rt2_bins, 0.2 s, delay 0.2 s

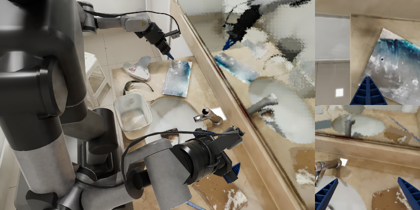R 435 -324 210, 79 20 -58, 24 -97 -1, 101. L 472 307 31, 59 -19 -78, -3 -98 22, 0. Camera 179 -461 740, 15 54 -83, 97 -25 1

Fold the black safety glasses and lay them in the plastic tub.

0 128 128 128 128 128 128 0 144 132 123 135 125 115 255
